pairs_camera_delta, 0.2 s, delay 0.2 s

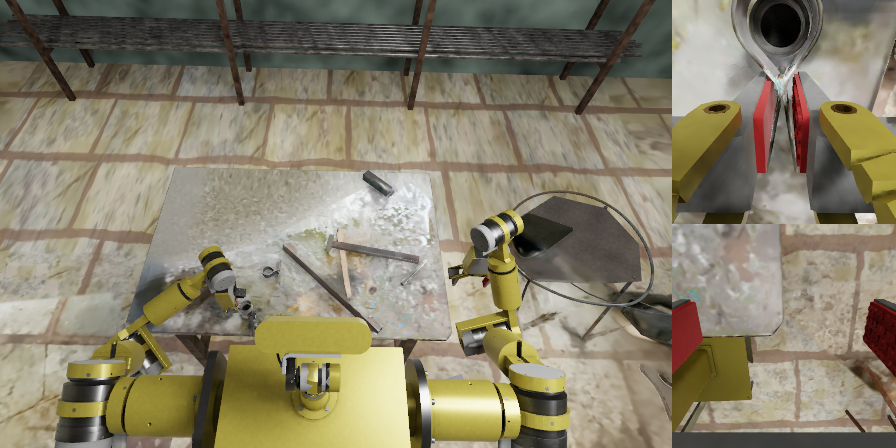R 403 181 1259, -1 53 85, 100 4 -1, 83. L -338 280 1386, -2 56 83, 8 83 -56, 10. Camera 1363, 2 -56 -83

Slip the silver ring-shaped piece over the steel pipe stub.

R: position x=+0 y=+0 z=+0 | L: position x=-1 y=+2 z=+3 rotation rx=-0.1 ry=-0.1 rz=+0.2 grip=-10
